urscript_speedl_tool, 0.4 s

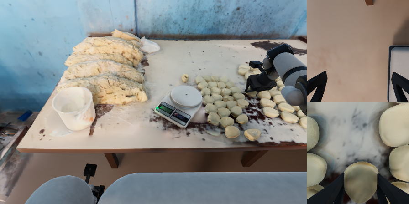R 484 495 561, -1 95 31, 100 -2 9, 41. L -281 742 175, -22 92 32, 97 24 -1, 89. Base. Camera 515, 0 72 70, 100 0 0

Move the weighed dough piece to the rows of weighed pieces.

speedl(in_tool([0.003, -0.007, 0.001, 0.03, 0.01, 0.01]), a=5) # right
rq_move(145) # right
speedl(in_tool([0.000, 0.000, 0.000, 0.00, 0.00, 0.00]), a=5) # left
rq_move(2) # left
set_base([0.000, 0.000, 0.000])
